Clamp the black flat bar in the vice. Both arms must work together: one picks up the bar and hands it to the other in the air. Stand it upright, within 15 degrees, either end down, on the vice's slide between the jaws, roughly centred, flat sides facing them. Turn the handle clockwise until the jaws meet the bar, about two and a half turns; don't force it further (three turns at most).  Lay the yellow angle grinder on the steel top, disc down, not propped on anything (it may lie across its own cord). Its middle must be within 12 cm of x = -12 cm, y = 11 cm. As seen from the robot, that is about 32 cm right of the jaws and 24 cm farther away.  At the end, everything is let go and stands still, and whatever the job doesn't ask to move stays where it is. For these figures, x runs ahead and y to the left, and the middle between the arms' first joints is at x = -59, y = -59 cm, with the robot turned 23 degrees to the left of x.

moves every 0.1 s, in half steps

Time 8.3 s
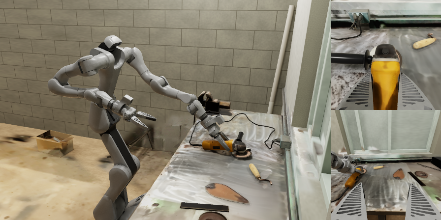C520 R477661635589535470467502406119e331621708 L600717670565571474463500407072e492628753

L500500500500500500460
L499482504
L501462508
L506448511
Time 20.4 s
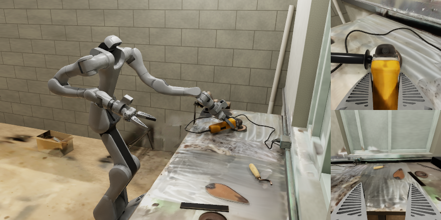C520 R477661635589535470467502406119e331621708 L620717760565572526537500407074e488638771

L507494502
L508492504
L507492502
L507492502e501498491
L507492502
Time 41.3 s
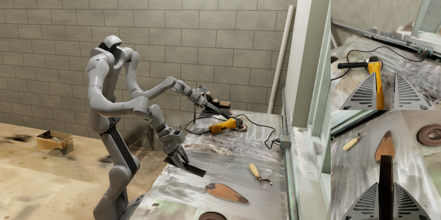C520 R523695582550586505452533419038e419630615 L590679741584554510516494401049e451659768

R516478545519512499490 L462500490502512487500e453518568
R519480557521510499490 L463498497503512486500
R518480566525512499490e490500497 L458496485501516485500
R515486554522512501490e479496489 L462498488500512489500
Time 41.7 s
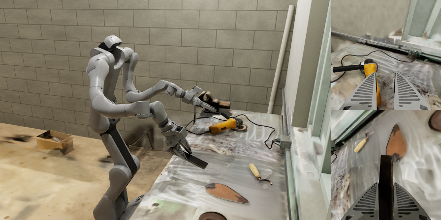C520 R527690595552584516446546429038e421631617 L583677738589545502505493400049e440662780

R509486535518514502490 L462498488502512489500
R513484553523514500490 L460492483501516485500
R512490551520510501490 L464496490502512487500
R514492555520510501490e473500491 L462498490502512487500
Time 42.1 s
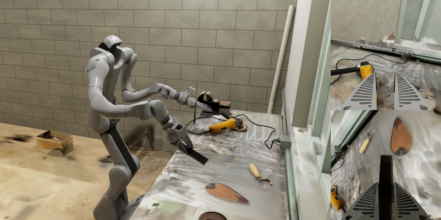C520 R529686605553581524441556442038e418632617 L576675734593536493495493400049e431662790

R518488566525512499490e464500488 L457492482501516485500
R511488543519514499490 L461496487502514487500
R511492549520512501490 L461496487502514487500
R515492565524512502490 L457492482501516485500
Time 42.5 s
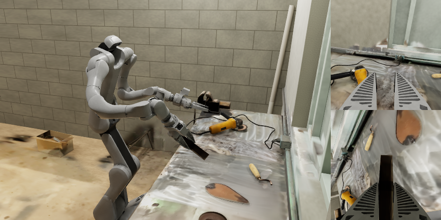C520 R533683616556577531436564456038e413633616 L569673731595526484484495401049e424659800

R516492556521512499490e471498491 L462496484502512487500
R514494555521512499490e465496487 L460496485502512487500
R513490553523514500490 L456494480501516485500
R512494551520510501490 L462498484500514489500
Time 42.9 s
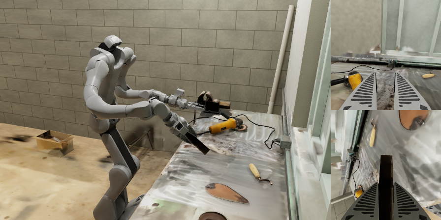C520 R536680627559571538434570472038e408634615 L562670727595516475475497403049e418656808

R513496559522510501490 L460500485500514489500
R518490566527514499490e474506499 L455494480501516485500
R513494559523512498490e475498494 L462498484502512487500
R511498547520512501490 L460500483502514487500
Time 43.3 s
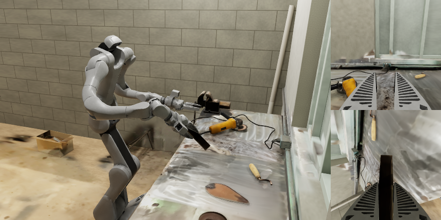C520 R539678638563564544433573490038e405636616 L555668724594507466466500406049e415652814

R516494562524512502490 L456494478501516485500
R513496559521510499490 L462498484500512489500
R515494558523512498490 L462496482500514487500
R516494569527514499490 L454492478501516485500
